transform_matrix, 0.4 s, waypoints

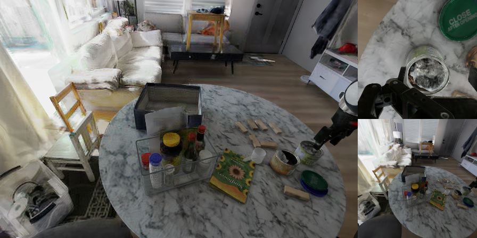R 369 -294 109, 0 0 -100, 35 94 0, 87. Camera 374 431 566, 59 -51 -62, -62 -78 5
matrix: -0.938 0.347 -0.004 0.369 0.347 0.938 0.001 -0.294 0.004 -0.001 -1.000 0.109; gripper: 0.087

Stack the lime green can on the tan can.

matrix: -0.938 0.347 -0.007 0.373 0.347 0.938 0.004 -0.306 0.008 0.001 -1.000 0.047; gripper: 0.088
